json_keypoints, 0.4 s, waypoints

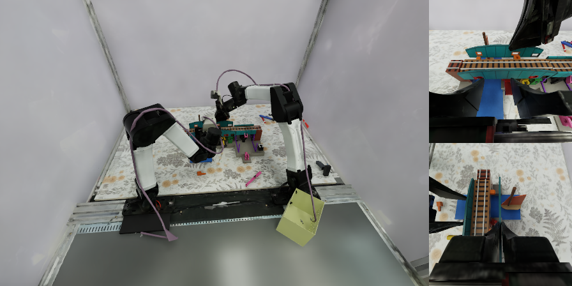R 420 7 123, -1 87 -50, 100 1 1, 5. L 316 47 103, 99 -1 -17, -1 -100 0, 68. Camera -381 67 707, 73 -6 -69, -8 -100 0
{"right": {"points": [421.0, -97.6, 182.0, 407.9, 6.5, 122.4, 432.7, 6.8, 122.6]}, "left": {"points": [197.8, 48.0, 123.4, 315.8, 3.4, 103.3, 316.3, 91.2, 102.9]}}

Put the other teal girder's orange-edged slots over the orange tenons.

{"right": {"points": [415.4, -97.3, 181.2, 405.1, 6.1, 120.3, 425.1, 6.1, 120.3]}, "left": {"points": [204.2, 48.0, 122.1, 322.2, 3.0, 101.9, 322.6, 92.0, 101.5]}}
